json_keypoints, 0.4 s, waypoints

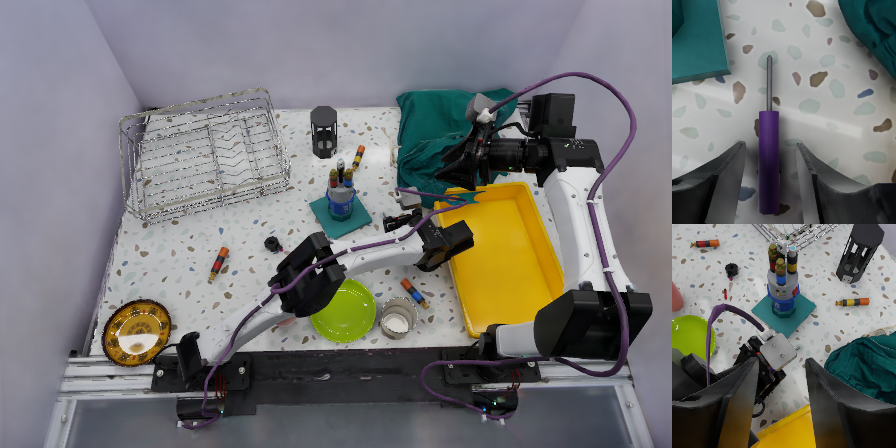R 313 -188 302, 36 87 -35, 92 -38 0, 39. L 306 -134 26, 77 22 -60, 27 -96 -1, 39. Camera -178 23 961, 49 -1 -87, -3 -100 0
{"right": {"points": [269.7, -291.8, 343.8, 285.7, -176.5, 302.2, 339.9, -199.1, 301.9]}, "left": {"points": [213.6, -161.0, 98.2, 313.6, -162.7, 25.7, 297.6, -106.3, 26.1]}}

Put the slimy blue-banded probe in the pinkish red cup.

{"right": {"points": [299.7, -252.8, 324.3, 315.6, -140.8, 276.6, 364.6, -159.2, 278.5]}, "left": {"points": [209.8, -151.0, 125.9, 317.6, -159.8, 66.1, 304.0, -102.9, 62.1]}}
